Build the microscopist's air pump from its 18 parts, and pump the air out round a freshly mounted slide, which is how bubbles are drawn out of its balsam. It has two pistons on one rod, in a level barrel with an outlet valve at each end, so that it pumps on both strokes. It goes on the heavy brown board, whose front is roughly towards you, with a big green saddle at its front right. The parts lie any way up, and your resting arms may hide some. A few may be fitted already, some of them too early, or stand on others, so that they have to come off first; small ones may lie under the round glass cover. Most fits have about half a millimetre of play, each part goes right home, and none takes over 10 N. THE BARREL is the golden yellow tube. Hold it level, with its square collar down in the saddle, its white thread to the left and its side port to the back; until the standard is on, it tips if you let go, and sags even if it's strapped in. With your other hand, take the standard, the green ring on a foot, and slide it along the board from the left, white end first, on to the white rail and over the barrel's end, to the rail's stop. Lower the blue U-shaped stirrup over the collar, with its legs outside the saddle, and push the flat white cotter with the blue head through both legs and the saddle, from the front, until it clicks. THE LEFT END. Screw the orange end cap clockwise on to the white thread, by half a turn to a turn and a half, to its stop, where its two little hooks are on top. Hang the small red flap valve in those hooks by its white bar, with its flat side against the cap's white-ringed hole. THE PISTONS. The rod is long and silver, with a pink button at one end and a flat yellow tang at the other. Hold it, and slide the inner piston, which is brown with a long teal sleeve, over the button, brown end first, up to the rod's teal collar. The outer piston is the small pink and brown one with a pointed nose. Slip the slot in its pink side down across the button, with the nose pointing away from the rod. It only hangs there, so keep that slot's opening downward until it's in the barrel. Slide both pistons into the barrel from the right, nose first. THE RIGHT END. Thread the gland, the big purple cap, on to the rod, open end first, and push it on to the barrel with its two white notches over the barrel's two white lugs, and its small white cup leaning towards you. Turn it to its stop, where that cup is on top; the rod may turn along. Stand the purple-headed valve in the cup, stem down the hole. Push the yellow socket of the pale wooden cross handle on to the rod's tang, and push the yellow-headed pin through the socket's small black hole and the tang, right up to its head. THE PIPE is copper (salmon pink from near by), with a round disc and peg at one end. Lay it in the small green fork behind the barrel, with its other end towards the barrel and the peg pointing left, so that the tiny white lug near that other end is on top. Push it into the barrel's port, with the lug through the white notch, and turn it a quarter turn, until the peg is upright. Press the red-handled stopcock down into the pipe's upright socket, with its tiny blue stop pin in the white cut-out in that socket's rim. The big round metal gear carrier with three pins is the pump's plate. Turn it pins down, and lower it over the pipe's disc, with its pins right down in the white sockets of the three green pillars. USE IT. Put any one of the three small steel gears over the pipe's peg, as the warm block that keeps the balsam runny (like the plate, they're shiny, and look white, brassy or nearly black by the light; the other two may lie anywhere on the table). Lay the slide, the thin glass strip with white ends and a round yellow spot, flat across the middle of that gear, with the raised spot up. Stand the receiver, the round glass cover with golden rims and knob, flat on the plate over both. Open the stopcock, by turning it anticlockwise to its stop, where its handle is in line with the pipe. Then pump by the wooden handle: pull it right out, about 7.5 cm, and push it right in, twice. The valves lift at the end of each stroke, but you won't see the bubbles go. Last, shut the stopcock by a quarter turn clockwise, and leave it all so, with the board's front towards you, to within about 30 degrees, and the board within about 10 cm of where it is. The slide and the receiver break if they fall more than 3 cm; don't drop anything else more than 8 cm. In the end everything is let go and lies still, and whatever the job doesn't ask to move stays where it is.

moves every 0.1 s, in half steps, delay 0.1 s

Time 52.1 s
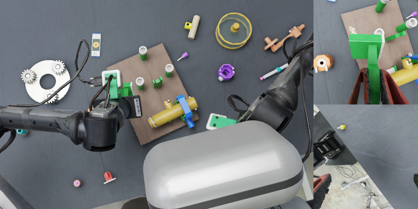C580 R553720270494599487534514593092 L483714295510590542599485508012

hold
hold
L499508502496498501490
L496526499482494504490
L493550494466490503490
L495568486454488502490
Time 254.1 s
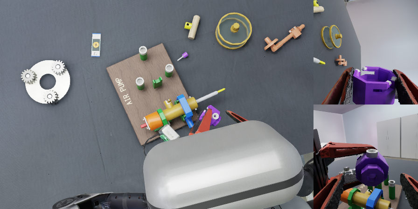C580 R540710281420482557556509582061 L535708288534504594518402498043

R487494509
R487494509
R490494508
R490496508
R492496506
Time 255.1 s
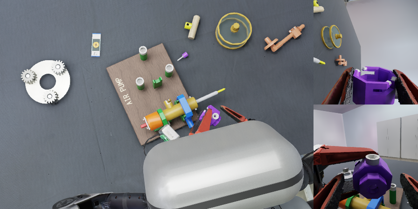C580 R536709283420482557556508582061 L535708288534504594518402498043

R493498504
R495498505
R495498505
R495498505
R495498505
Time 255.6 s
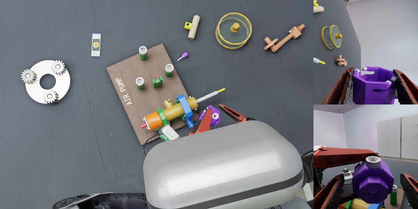C580 R535709284420482557556508582061 L535708288534504594518402498043

R495498505
R495498505
R495500505
R495500505
R497500503
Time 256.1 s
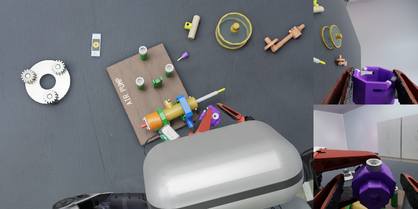C580 R534708285420481556556509583061 L535708288534504594518402498043

hold
hold
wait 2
R499500502501500498460
R499500502501500498460
R499500502500500500460
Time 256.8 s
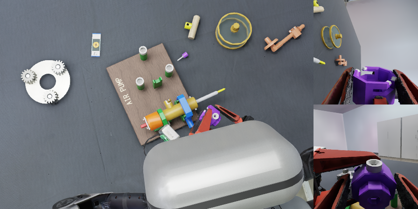C580 R534708285420482557556508582043 L535708288534504594518402498043

R500500500500500500460
R500498500500500500460
R500498500500500500460
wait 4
L500500500500500500520
L499500502500500500520
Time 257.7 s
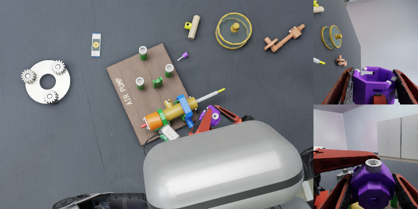C580 R534708285419482557556508582043 L535708288534504594518402498044

L500500500500500500516
L500500500
hold
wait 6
L494500484
L482500450
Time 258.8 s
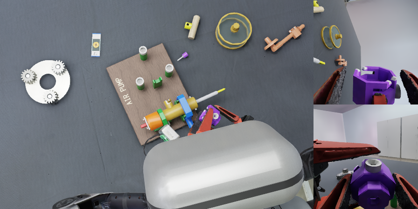C580 R534708285419482557556508582043 L534708288534503594518402497061

L480500437
L484512459
L494510484
L497504495
hold
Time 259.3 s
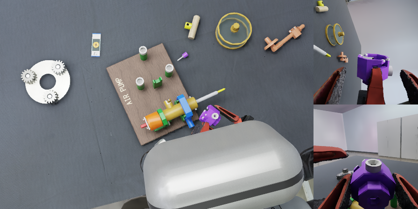C580 R534708285419482557556508582043 L532708280534505594517402499061

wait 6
R501500502
R504500509506502502490
R507500520512504503490
R510500534517506505490
R514498541523506506490
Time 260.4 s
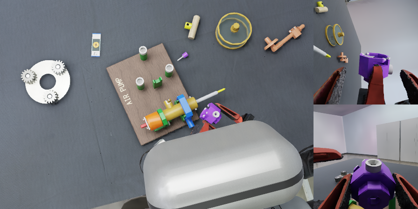C580 R535708288421476557557505582043 L532708280534504594518402498061

R517494546529506508490
R520492551533506509490
R522488549537502510490
R523486545541498509490
R524486542544494507490
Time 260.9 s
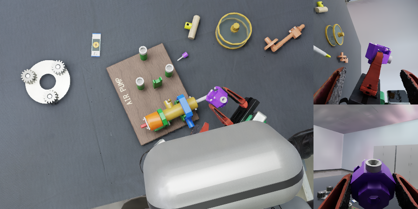C580 R539704298426453548559489580043 L532708280534504594518402498061

R525488538546488506490
R527492532547484504490
R526498528548480498490
R525506523547476494490
R527516522544474489490
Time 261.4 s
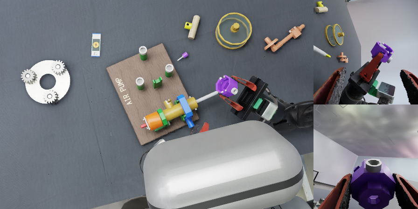C580 R545703303422438512545460580043 L532708280534504594518402498061

R529526522542472482490
R533536523540472475490
R538542529535474470490
R543546534530476466490
R546548539528480466490
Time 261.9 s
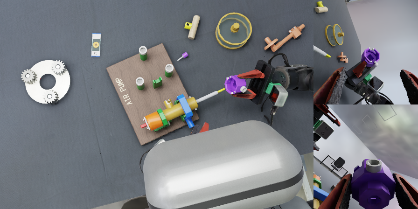C580 R553713306413458473511431571043 L532708280534504594518402498061

R547550541524484465490
R547548541518486463490
R549542542515490467490
R546534539512494470490
R538528535509496473490
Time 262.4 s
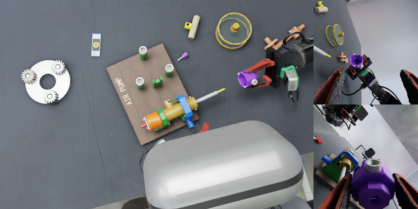C580 R563725314410490457480423560043 L532708280534504594518402498061

R530518527507498481490
R520510520503500488490
R511502511
R507500506
R505500503
